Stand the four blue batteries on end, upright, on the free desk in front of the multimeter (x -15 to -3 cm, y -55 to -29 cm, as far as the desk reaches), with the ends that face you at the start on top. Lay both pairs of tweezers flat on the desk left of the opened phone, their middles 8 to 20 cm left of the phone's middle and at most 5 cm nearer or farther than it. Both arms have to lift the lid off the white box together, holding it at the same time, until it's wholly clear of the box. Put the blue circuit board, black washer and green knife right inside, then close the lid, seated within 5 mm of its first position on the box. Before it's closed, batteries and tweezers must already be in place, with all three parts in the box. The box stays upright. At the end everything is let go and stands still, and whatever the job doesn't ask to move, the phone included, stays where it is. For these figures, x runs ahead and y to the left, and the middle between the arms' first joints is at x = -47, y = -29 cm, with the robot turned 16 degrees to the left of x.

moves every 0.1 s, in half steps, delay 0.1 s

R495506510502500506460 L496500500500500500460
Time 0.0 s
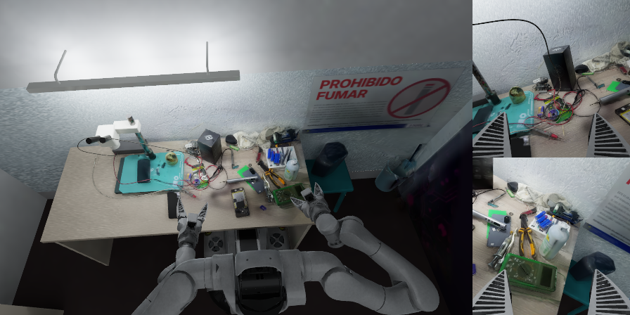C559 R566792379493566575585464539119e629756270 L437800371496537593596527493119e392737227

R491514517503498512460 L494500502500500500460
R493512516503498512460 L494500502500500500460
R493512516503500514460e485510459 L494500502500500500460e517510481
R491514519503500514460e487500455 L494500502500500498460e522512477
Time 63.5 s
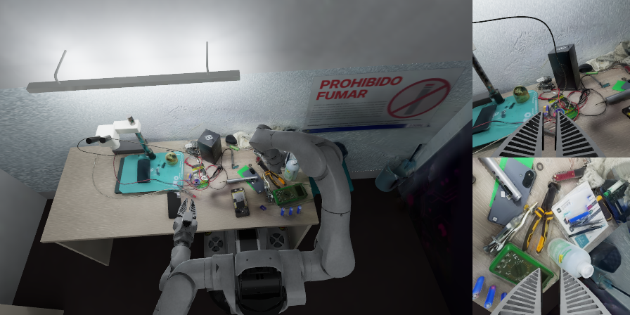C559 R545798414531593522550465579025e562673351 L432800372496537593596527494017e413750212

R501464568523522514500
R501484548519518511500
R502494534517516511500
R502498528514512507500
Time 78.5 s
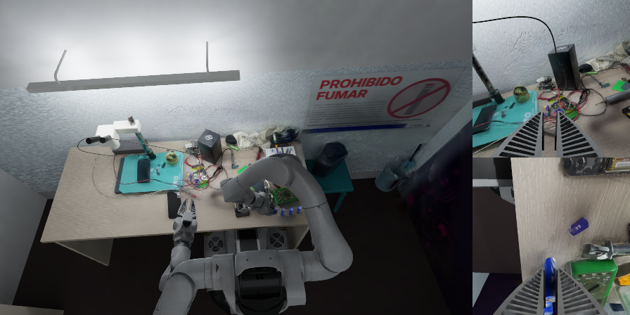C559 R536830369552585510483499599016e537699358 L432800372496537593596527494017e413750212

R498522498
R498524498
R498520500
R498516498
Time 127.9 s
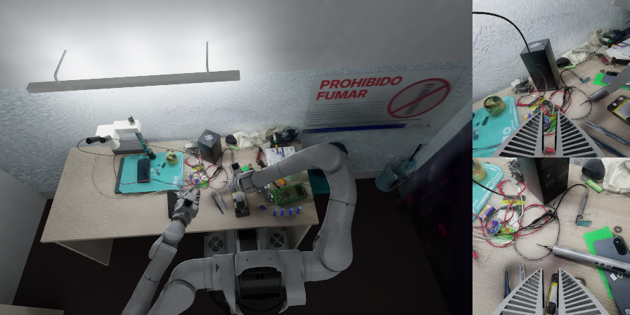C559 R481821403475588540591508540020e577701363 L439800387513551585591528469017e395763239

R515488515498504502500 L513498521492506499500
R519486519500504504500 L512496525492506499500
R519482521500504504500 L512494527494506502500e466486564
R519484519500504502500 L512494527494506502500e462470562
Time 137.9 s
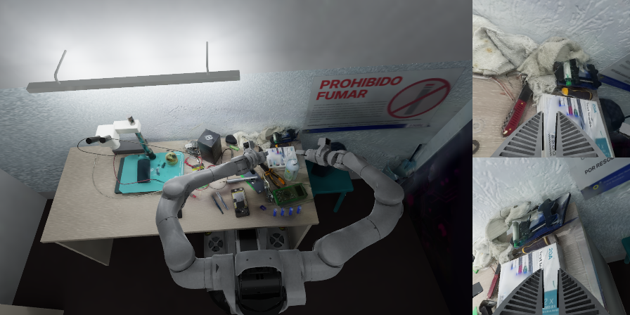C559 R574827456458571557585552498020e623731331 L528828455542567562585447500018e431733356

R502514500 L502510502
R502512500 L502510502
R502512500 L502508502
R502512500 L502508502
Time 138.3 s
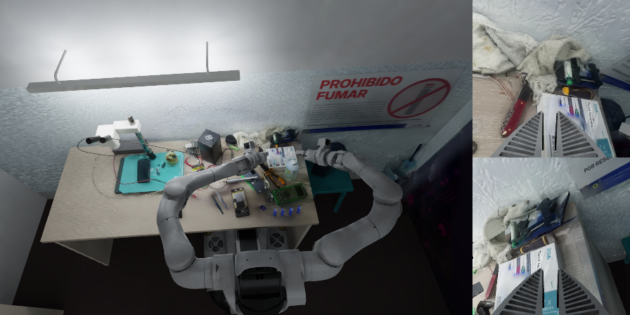C559 R574828456459571557585552498020e623732332 L529829456542567562585447500018e432734356

R502512500 L502506502
R504512500 L502506502
R502512500 L502506502
R502512500 L502508502
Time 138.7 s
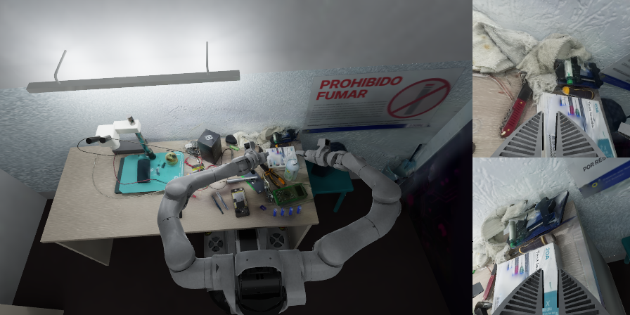C559 R575830456459571557585552498020e622732333 L529830456542567562585447500018e433735356

R502512500 L502508502
R502510500 L502508502
R502510500 L502508502
R502510500 L502508502
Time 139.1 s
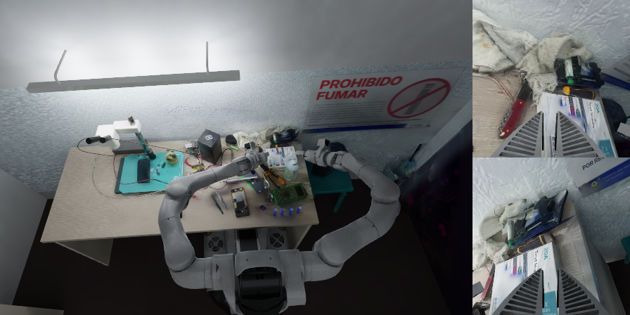C559 R575831457459571557585552498020e622733333 L530831456542567562585447500018e433735356

R502510500 L500506500
R502508500 L500504500
R502506500
R502506498
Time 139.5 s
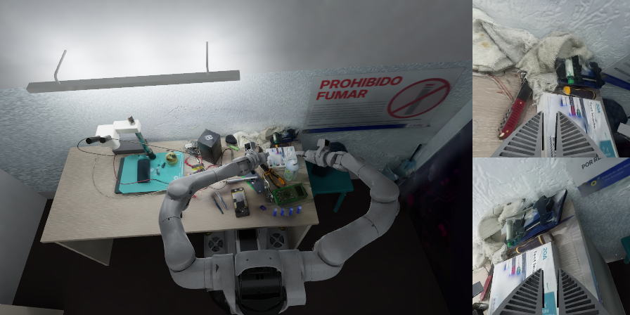C559 R575831457459571557585552498020e622733333 L530831457542567562585447500018e434736356

R500506498
R500506498
R500504498
hold
hold
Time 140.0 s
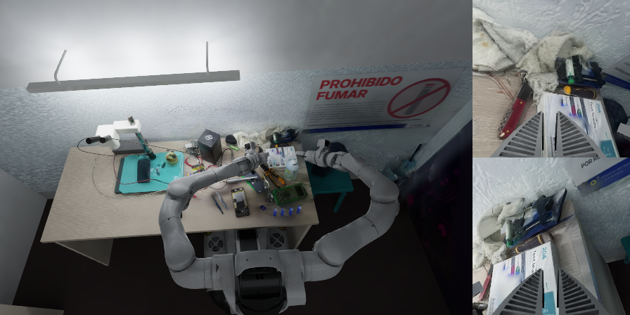C559 R575832457459571557585552498020e622733333 L530832457542567562585447500018e434736356

hold
R498510500 L502508500
R496520500500502502500 L502518500
R496524500 L504520498
R496522498 L504518500
R494514500 L506510502
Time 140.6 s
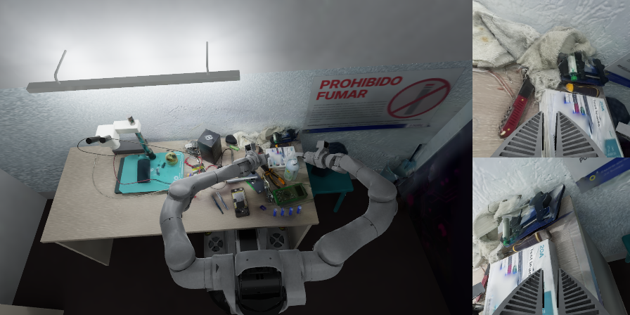C559 R574835457458570558585553497020e621735334 L530835456542567562585448499018e436737356

R494506500 L506506502
R494502500 L508502501
R492500499 L508500501
R490500497 L508500501
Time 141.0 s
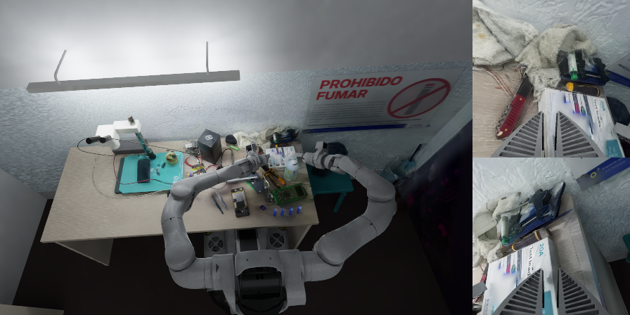C559 R573836457458570558585553497020e621735334 L532836457542567562585448499018e437738356

R492500497 L508500501
R494500500500500500495 L506500498500500498495
R494498500500498500495 L506500498500500498495
R494498500500498500495 L506500496500500498495
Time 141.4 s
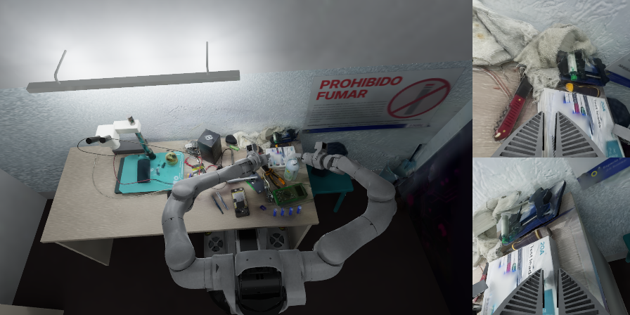C559 R573837457459570558585552497018e621735334 L532836457541567562585448500015e438738356

R492498497500498500495 L508498497500502498495
R492498497500498500495 L508496497
R490498497500498502495 L508496497
R490498497500498502495 L508496497
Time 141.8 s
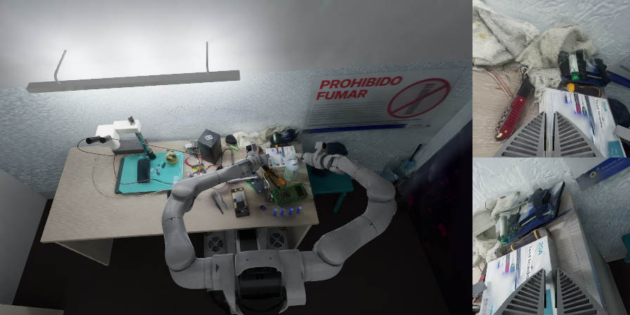C559 R573837457459571558585552496014e621735334 L531837458541567562585447500010e438738356

R490496497500498500495 L510496497
R490490497500498500508 L510490497
R490484497 L510484495
R490464499 L510464495
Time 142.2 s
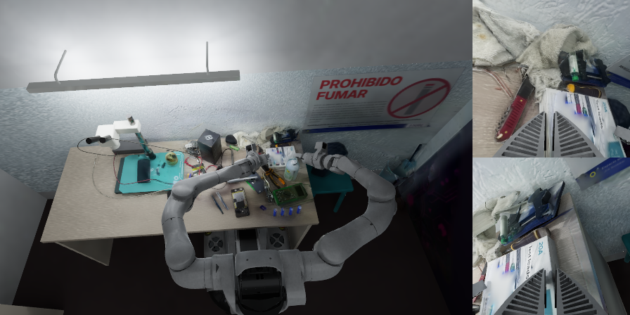C559 R573836457460571558585552496014e621735334 L531836458541567562585448500010e437738356

R490450497 L510446497
R492438499 L510436499
R490436499 L510434497
R490456501e507498490 L510458497e486494497
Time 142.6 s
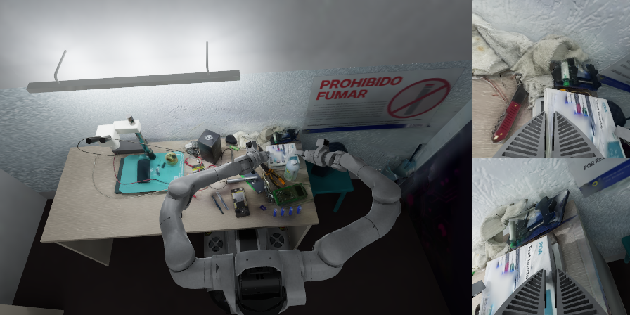C559 R573828456460571558585552496014e623732332 L531828457541567562585448500010e435734357

R490476501e502506496 L508480497e492506497
R491504489 L509502489
R489502491 L511500491
R488498493 L510496495
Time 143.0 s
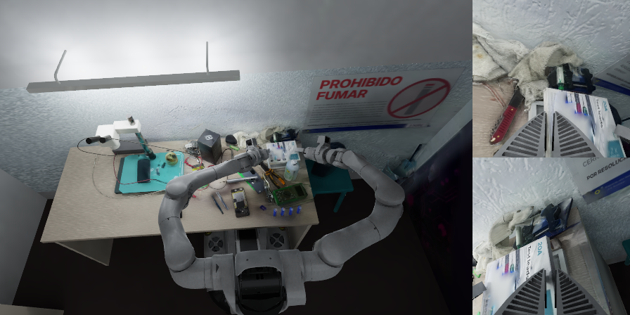C559 R573824457460570558585552496013e623732331 L531824458541566562585447500009e433734356

R490498493 L510496495
R490498495 L510496495
R490498495 L510496495
R490498495 L510496495
R502498496 L522496498
R512498497 L534496498
R510498497 L530494496
R510500497 L532496494
